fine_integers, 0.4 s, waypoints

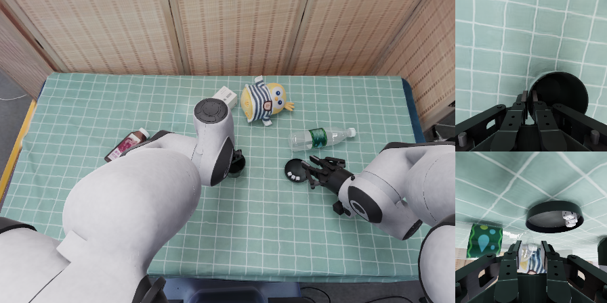R 495 -282 59, 69 44 -57, -53 85 1, 26. L 497 -5 64, 1 -4 -100, 7 -100 4, 5. Camera 205 -24 865, 38 0 -92, -2 -100 -1
49542,-28207,5947,-6037,21174,3248,2628,49693,-450,6424,30992,1041,149,512

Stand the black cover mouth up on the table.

50162,-28238,5603,-6103,21138,3250,2644,49683,-553,5715,31077,1107,145,0
